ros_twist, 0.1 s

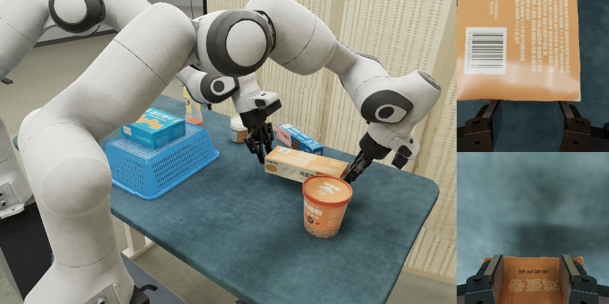R 650 -475 80, -5 39 -92, -99 -16 -1, 42. L 600 -226 77, 6 -38 -92, -99 -16 1, 42. Camera -188 -780 626, 65 58 -49, 67 -74 -1

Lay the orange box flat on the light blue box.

right_twist: {linear: {x: -0.030, y: 0.093, z: 0.184}, angular: {x: 0.06, y: 0.03, z: -0.03}}
right_gripper: {position: 0.043}
left_twist: {linear: {x: -0.003, y: 0.053, z: 0.165}, angular: {x: 0.01, y: 0.00, z: -0.04}}
left_gripper: {position: 0.042}
